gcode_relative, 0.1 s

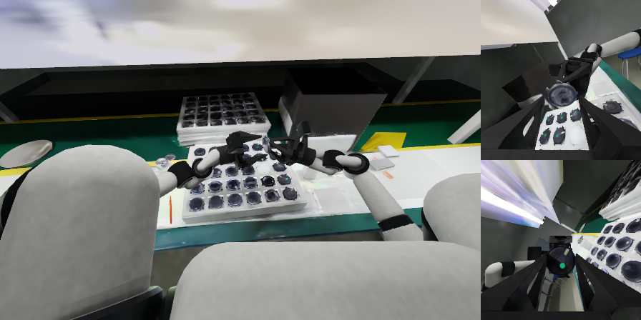R 467 -35 221, 24 95 22, 49 8 -87, 47. L 459 -4 219, 27 -96 5, -83 -26 -50, 59. Base. Camera 64 61 568, 69 0 -72, -1 -100 0

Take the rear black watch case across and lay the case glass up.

T1 G91 G1 X0.0 Y0.0 Z0.0 A0.0 B0.0 C0.0 S42.0
T2 G91 G1 X0.2 Y-2.5 Z1.3 A-0.3 B-0.2 C-0.2 S60.0
